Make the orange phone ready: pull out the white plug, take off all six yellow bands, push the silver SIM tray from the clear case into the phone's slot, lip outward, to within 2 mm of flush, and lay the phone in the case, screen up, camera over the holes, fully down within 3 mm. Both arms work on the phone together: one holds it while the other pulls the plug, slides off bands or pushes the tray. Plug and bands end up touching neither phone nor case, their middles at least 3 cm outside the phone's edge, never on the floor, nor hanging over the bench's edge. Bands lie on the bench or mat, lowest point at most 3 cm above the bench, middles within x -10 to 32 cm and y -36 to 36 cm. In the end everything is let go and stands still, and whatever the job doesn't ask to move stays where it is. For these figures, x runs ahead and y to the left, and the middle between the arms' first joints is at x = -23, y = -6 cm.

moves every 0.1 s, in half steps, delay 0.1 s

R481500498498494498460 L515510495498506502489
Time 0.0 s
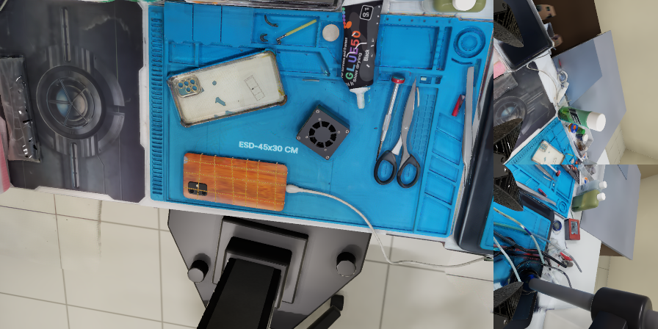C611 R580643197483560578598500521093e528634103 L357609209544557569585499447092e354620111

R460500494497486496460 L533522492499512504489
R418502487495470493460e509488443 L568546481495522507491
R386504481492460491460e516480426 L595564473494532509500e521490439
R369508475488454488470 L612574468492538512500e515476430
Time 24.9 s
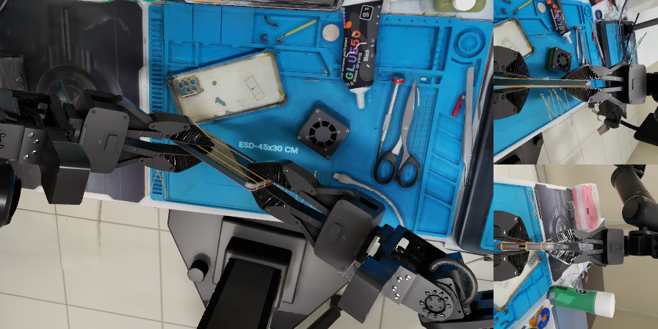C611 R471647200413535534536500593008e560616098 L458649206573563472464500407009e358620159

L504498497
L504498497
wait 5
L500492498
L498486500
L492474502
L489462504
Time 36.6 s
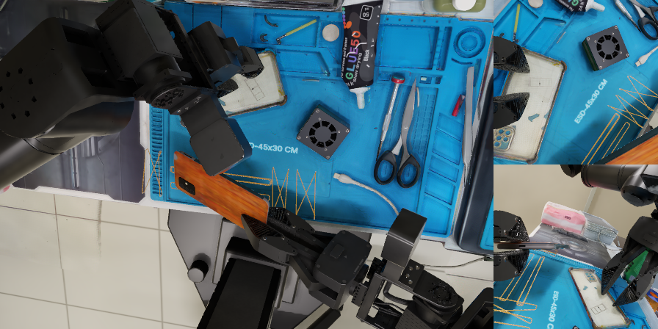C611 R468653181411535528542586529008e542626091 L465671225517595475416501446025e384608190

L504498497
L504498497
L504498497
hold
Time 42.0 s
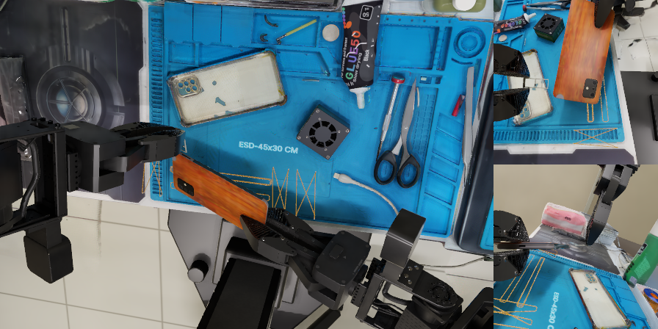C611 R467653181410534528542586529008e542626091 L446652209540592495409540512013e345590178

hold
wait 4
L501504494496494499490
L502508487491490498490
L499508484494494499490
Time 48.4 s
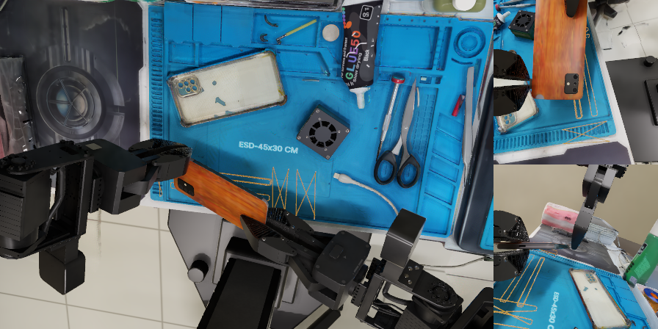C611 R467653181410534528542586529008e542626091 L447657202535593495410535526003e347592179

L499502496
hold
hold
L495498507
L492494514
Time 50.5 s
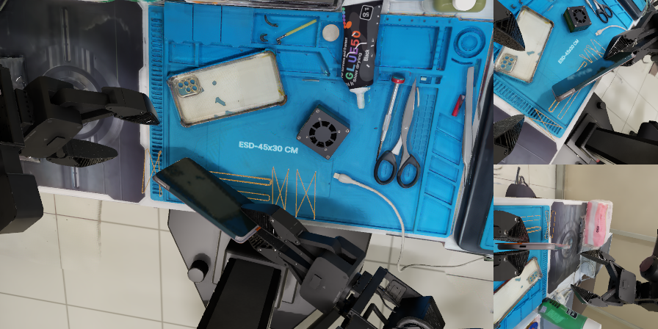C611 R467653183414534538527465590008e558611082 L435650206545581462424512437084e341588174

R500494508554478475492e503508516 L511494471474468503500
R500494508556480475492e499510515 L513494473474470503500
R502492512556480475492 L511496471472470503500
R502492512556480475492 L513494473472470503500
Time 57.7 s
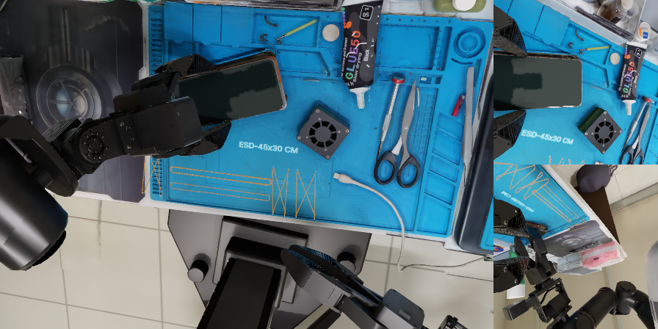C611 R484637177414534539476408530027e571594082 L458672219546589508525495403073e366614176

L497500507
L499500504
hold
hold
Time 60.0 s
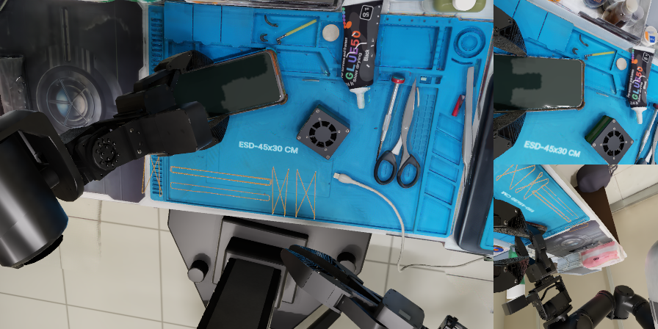C611 R484637177414534539476408530027e571594082 L456675221540590514526504403073e365610179

hold
Le497492505
Le497492505
L496500503
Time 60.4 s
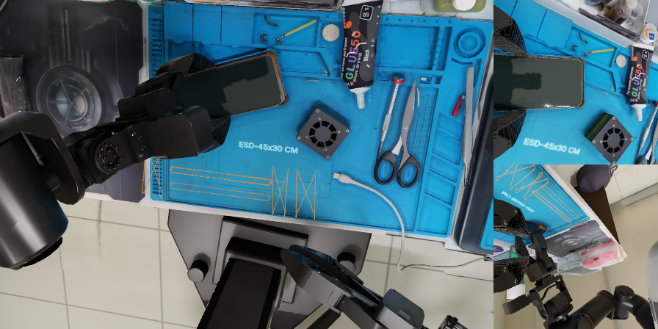C611 R484637177414534539476408530027e571594082 L456675221540590514526504403073e365610180

hold
hold
hold
hold
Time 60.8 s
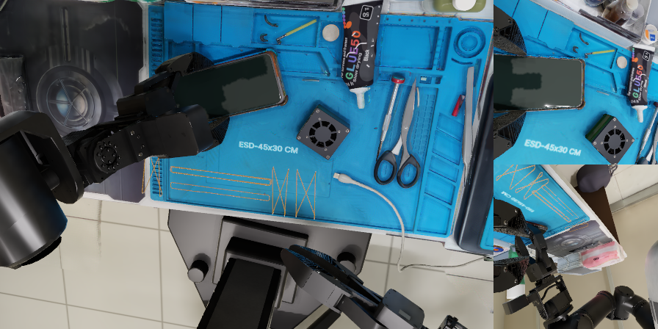C611 R484637177414534539476408530027e571594082 L456675221540590514526504403073e365610180

hold
L500500502502500502514
L500500502502500502511
L502500500500500500509
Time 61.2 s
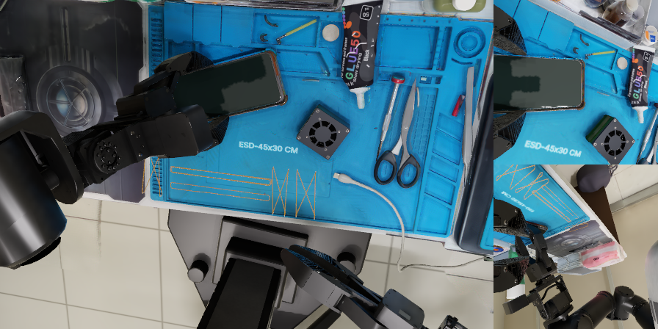C611 R484637177414534539476408530027e571594082 L456675221540591515526505404080e365610180

hold
hold
hold
hold
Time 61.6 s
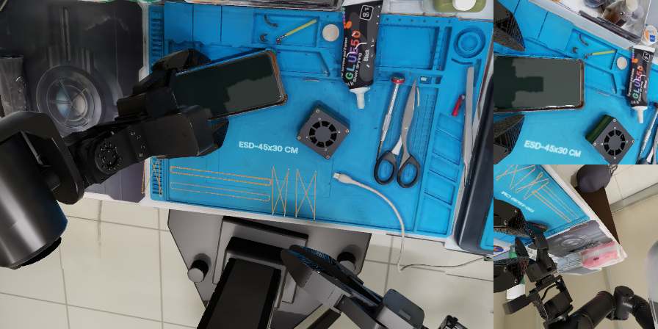C611 R484637177414534539476408530027e571594082 L456675221540590515526505404083e365610180

L498492498
L498484498
L481462496
L461446489
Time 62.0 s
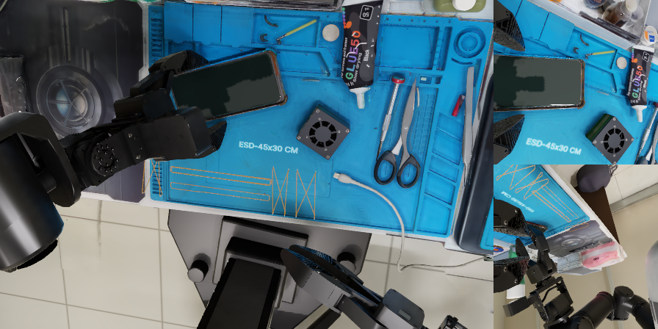C611 R484637177414534539476408530027e571594082 L455673220540591514526504403083e364609180

L441446489e442460493
L434452484e430450487
L451472501
L481488506
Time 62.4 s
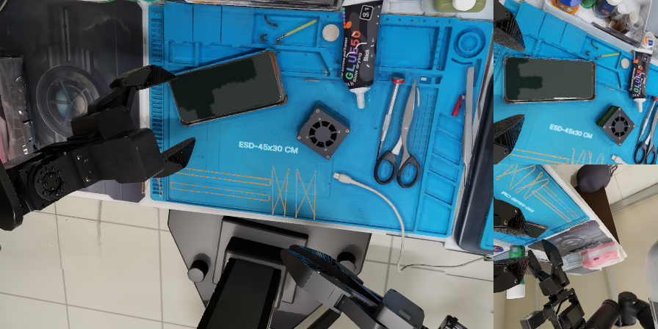C611 R484637177414534539476408530027e571594082 L445663217540591514526504403083e355603179

hold
hold
hold
hold
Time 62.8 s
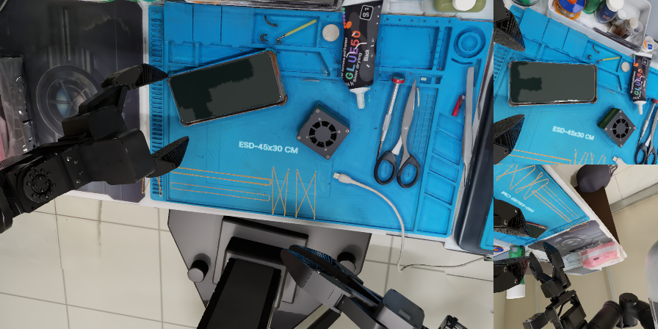C611 R484637177414534539476408530027e571594082 L444662217540590515526505403083e354602178

hold
hold
hold
hold
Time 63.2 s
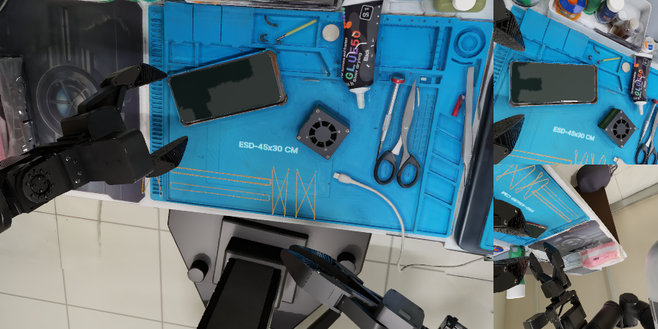C611 R484637177414534539476408530027e571594082 L444662217540590515526505404083e354602178

hold
hold
hold
hold
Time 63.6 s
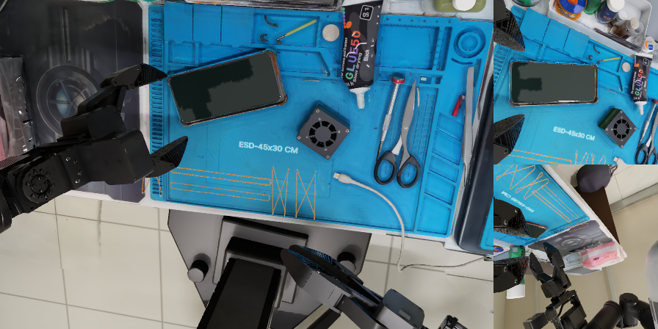C611 R484637177414534539476408530027e571594082 L444662217540590515526505404083e354602178

hold
hold
hold
hold
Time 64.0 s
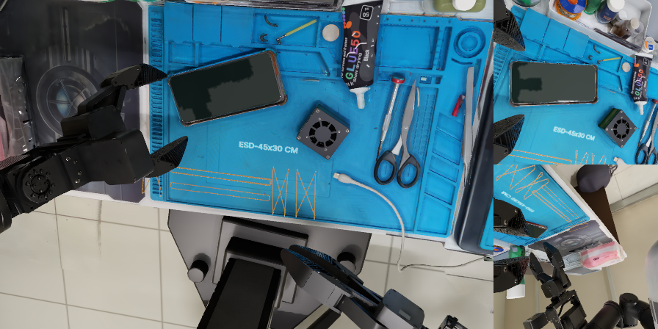C611 R484637177414534539476408530027e571594082 L444662217540590515526505404083e354602178

done
